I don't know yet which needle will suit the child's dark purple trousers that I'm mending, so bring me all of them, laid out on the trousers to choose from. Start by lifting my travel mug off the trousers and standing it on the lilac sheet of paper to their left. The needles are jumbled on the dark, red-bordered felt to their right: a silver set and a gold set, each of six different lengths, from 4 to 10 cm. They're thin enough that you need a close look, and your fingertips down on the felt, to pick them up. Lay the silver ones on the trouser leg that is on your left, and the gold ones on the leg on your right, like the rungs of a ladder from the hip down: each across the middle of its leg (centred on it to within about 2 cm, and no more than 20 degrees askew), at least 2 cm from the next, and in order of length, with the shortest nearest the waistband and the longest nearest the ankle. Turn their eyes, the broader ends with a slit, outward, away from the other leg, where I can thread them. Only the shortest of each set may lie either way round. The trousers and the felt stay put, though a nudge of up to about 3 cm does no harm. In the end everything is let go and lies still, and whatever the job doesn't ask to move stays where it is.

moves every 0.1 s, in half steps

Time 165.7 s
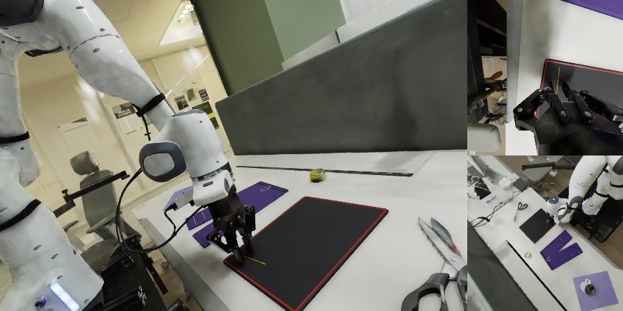C511 R472586374500600500574501567030e418423379

R512514500
R511510498
R511508498
R512506500
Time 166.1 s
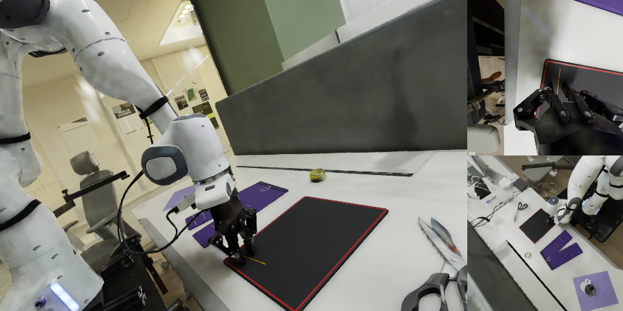C511 R472588374500600500574501567030e420425379

R512504500
R512504500
R512504500
R512504500
R512504500
R512504500
R512504500
R512504500
R512504500
R512504500
R512504500499500498470
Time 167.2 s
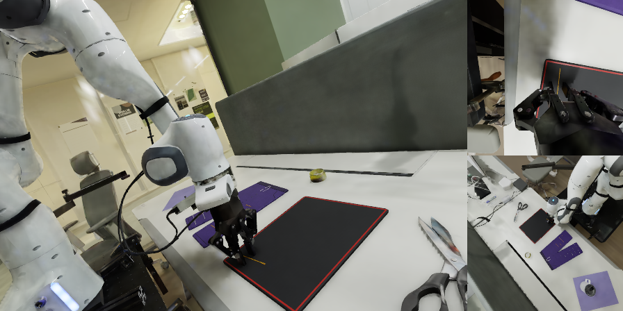C511 R472589374500600500574500567029e420425379

R512504500499500498470
R510504501499500498472
R508506502500500500482
R508506502500500500492
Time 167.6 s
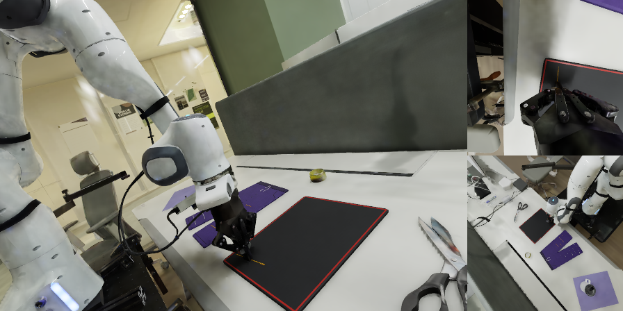C511 R472588374500600500574500567000e420425379

R505506501
R505506501
R503506501
R503506501
R503506501
R503506501
R503506501
R503492501
R503478501
R501460506
